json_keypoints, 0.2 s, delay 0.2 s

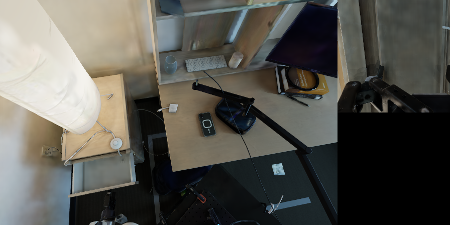R 526 232 -152, 70 -65 -30, -21 22 -95, 88. Camera 324 -60 981, 26 -27 -93, -71 -70 0
{"arm": {"points": [442.0, 309.9, -115.4, 537.5, 220.5, -100.5, 514.9, 244.4, -203.2]}}

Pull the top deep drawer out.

{"arm": {"points": [355.9, 377.9, -115.8, 444.5, 280.7, -119.2, 413.4, 315.5, -216.4]}}
